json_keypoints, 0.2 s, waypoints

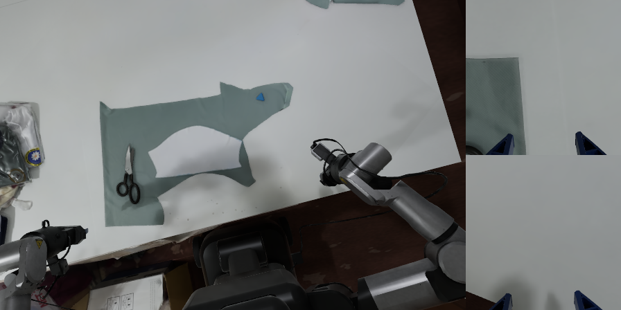R 297 -389 121, 0 0 -100, 51 -86 0, 40. L 314 505 129, 0 -1 -100, 17 99 -1, 39. Camera 380 -63 1098, 6 -1 -100, -25 -97 0
{"right": {"points": [296.6, -388.5, 241.4, 281.3, -363.2, 121.4, 311.7, -414.5, 121.5]}, "left": {"points": [313.3, 505.2, 249.0, 318.6, 533.3, 128.8, 308.5, 475.7, 129.1]}}

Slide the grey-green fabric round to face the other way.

{"done": true}
